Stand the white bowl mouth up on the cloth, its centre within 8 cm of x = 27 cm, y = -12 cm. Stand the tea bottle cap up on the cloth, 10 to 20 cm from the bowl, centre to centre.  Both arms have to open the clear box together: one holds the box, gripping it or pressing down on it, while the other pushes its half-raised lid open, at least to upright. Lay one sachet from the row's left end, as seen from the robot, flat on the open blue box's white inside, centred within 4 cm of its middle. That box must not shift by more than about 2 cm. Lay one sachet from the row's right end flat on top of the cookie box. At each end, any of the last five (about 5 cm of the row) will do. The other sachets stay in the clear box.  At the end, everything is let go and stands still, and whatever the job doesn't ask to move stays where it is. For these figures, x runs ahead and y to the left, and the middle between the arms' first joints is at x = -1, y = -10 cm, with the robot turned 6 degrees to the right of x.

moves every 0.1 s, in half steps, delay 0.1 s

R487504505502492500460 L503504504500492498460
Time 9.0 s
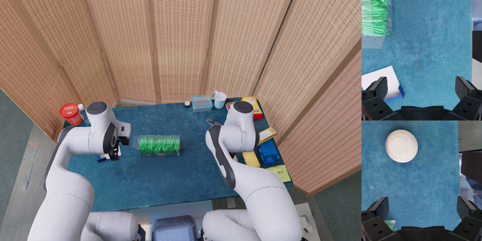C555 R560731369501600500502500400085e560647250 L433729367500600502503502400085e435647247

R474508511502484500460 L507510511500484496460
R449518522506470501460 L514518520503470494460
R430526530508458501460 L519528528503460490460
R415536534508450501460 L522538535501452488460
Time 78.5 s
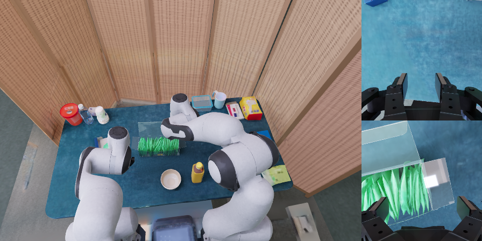C555 R502769409498600499599501484085e551646319 L430758357482598498597518512036e451648250

R488528519500504498500
R488528519500504498500
R490524519
R492520517
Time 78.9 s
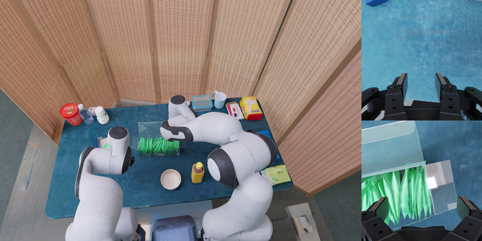C555 R501771410499600500599501486085e551647321 L430758357482598498597518512036e451648250

R494516515
R494514515500506498500
R494512515500506498500
R494512513500506498500
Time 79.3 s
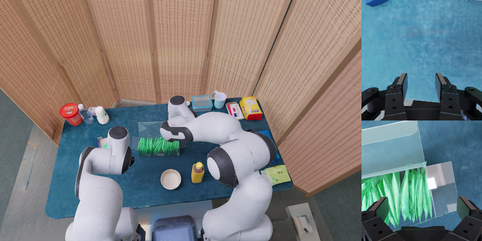C555 R501772410500600500599500486085e551648322 L430758357482598498597518512036e451648250

R495510511
R497508508
R499504506
hold
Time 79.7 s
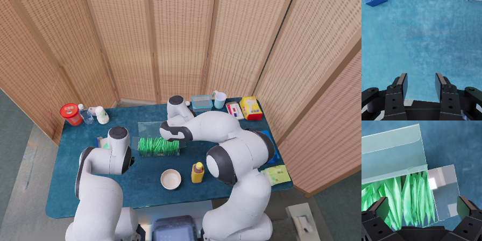C555 R500774412500600500599500483085e550649324 L430758357482598498597518512036e451648250

hold
R500496498
R500498496
R502498496
R502498496
R502498496
R502498496
R502498496
R502498496500500500460
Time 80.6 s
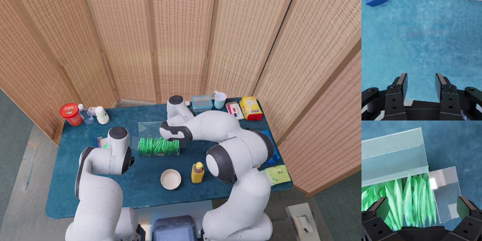C555 R500774412500600500599500483085e550649324 L430758357482598498597518512036e451648250

R502498496500500500460
R502498496500500500460
R502498496500500500460
R502498496500500500460
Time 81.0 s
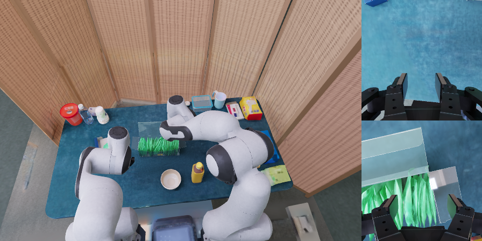C555 R500774412500600500599500483052e550649324 L430758357482598498597518512036e451648250

R502498496500500500460
R502498496500500500460
R502498496498500500467
R502500496498500500477
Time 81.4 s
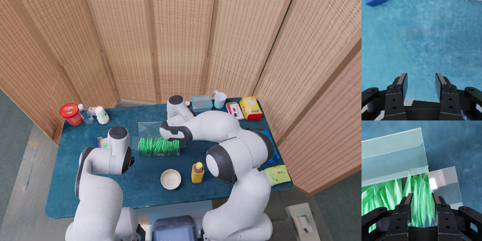C555 R500773412500600500599500483014e550649324 L430758357482598498597518512036e451648250

R502500496498500500486
hold
hold
hold
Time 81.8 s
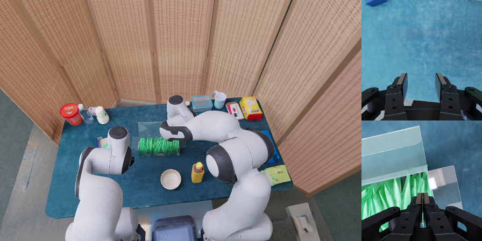C555 R500773411501600500599499483001e550649324 L430758357482598498597518512036e451648250

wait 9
R498508500
R498514500
R498528500
R496540500
R496544503
R495544507
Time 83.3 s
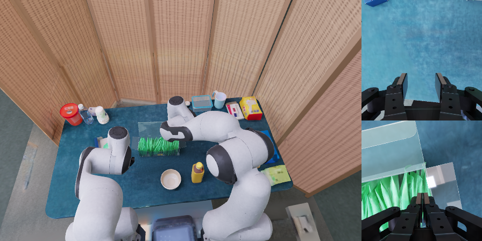C555 R501776410501600498599499483001e550649325 L430758357482598498597518512036e451648250

R495540511
R494538513
R496532514506498501499
R496526514506498501499
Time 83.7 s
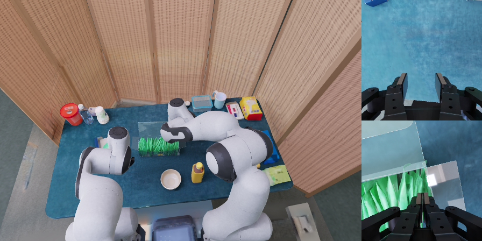C555 R500779410500600497599500483001e551650327 L430758357482598498597518512036e451648250

R488520513506498499499
R482518512506498499499
R474518513506498499499
R468518512506498499499
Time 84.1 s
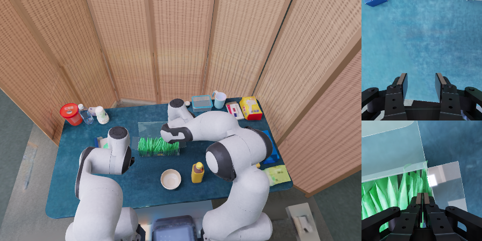C555 R500780410500600497599500484001e550651327 L430758357482598498597518512036e451648250

R462518514
R460518515
R462518518
R468518518
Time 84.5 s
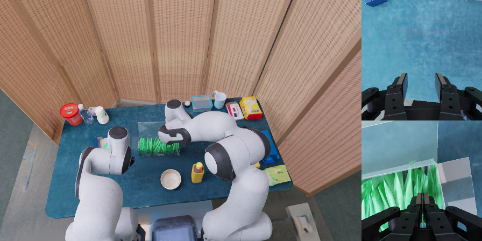C555 R496779409500600498599500485001e549651327 L430758357482598498597518512036e451648250

R476514519
R481508520
R490496519
R494482517
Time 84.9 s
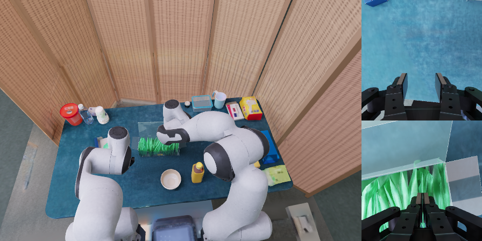C555 R494779409500600498599500485001e549651327 L430758357482598498597518512036e451648250

R508472513
R522462505
R522468503
R514480500
